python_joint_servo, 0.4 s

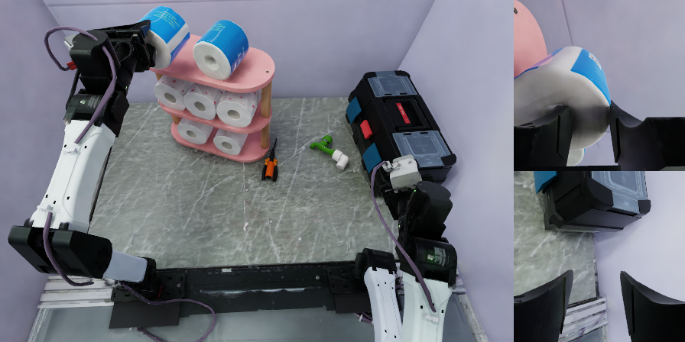R joints -13 19 42 -51 14 -36, 153 -401 229, 80 -42 -43, -9 -79 61, 55. L joints -7 82 94 -14 -8 -90, 461 237 486, 100 1 -2, 2 -1 100, 37. Camera -155 12 860, 53 -3 -85, -4 -100 1
right.servo_j([-0.231, 0.329, 0.740, -0.895, 0.241, -0.634])
right.gripper.move(0.055)
left.servo_j([-0.131, 1.439, 1.636, -0.252, -0.137, -1.565])
left.gripper.move(0.037)

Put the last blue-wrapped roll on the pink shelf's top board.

left.servo_j([-0.167, 1.595, 1.650, -0.116, -0.170, -1.567])
left.gripper.move(0.000)
